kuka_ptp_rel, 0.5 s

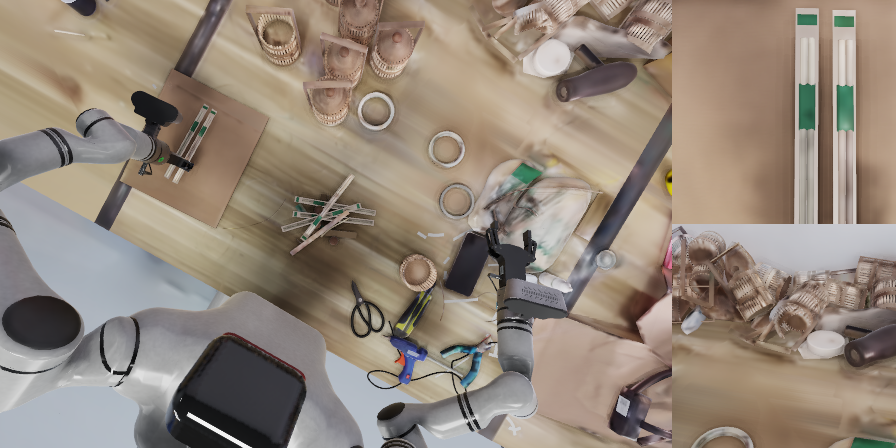R joints 1 122 -55 -96 -128 -66 127, 429 -332 197, 79 20 -58, 25 -97 1, 66. L joints -19 -66 154 75 99 39 -200, 186 417 15, -4 -1 -100, 1 -100 1, 22. Camera 295 20 961, -5 -3 -100, 50 -86 0

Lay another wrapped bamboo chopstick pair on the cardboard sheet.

L: PTP_REL {A1 -0.86, A2 12.92, A3 -2.28, A4 16.82, A5 -0.73, A6 4.16, A7 -7.35}
L: GRIP(23.3)
